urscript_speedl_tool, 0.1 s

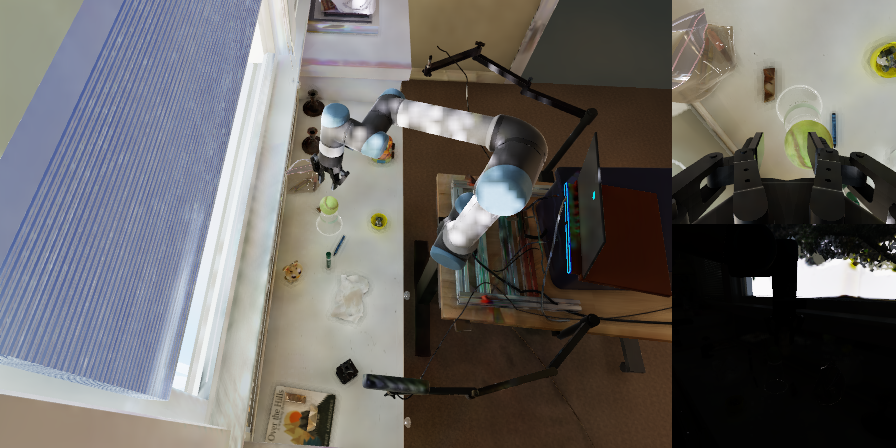R -26 1197 772, -9 99 -13, 83 0 -55, 40. Camera 1404, 0 89 46, 100 0 0

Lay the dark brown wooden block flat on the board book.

speedl(in_tool([0.049, -0.032, 0.217, 0.01, -0.03, 0.09]), a=5)
rq_move(135)
